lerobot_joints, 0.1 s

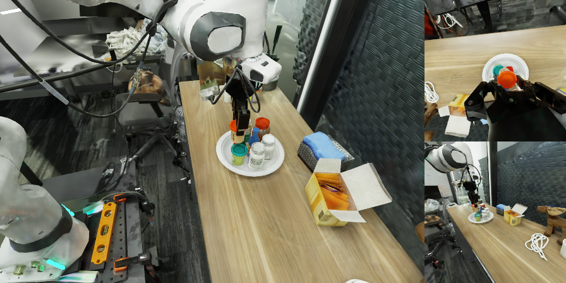R joints 3 1 8 -122 -3 124 22, 540 96 132, 2 -3 -100, 17 98 -3, 51. Camera 341 -361 549, 19 69 -69, 97 -26 0
{"j1.pos": 2.9, "j2.pos": 1.4, "j3.pos": 8.1, "j4.pos": -121.7, "j5.pos": -3.0, "j6.pos": 124.1, "j7.pos": 22.3, "grip.pos": 62}

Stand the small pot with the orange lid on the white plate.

{"j1.pos": 2.0, "j2.pos": 0.6, "j3.pos": 7.3, "j4.pos": -121.6, "j5.pos": -0.5, "j6.pos": 122.6, "j7.pos": 18.3, "grip.pos": 14}
